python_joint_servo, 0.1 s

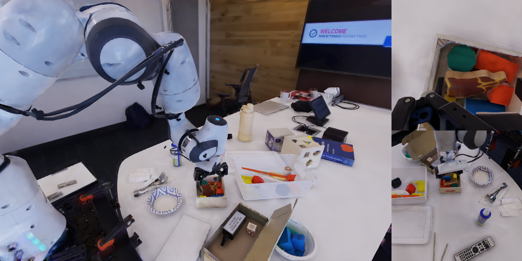R joints -29 53 18 -112 -14 165 110, 592 -64 70, 9 18 -98, 90 -44 0, 87. Camera 122 -526 670, 58 68 -46, 76 -65 -1
arm.servo_j([-0.515, 0.925, 0.313, -1.956, -0.246, 2.873, 1.927])
arm.gripper.move(0.087)

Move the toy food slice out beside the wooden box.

arm.servo_j([-0.522, 0.946, 0.310, -1.960, -0.246, 2.902, 1.923])
arm.gripper.move(0.088)
